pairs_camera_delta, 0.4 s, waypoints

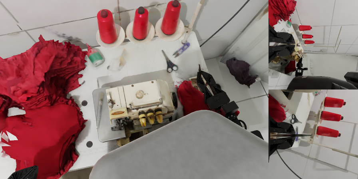R 282 -67 830, -35 -85 40, 89 -43 -13, 8. L -256 204 494, 63 -71 31, 77 60 -18, 0. Camera 856, 0 -30 -95

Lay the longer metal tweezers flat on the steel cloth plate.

R: position x=-86 y=-30 z=-135 rotation rx=+8.7 ry=-7.6 rz=-14.8 grip=-8 | L: position x=+0 y=+0 z=+0 rotation rx=+0.0 ry=-0.1 rz=+0.0
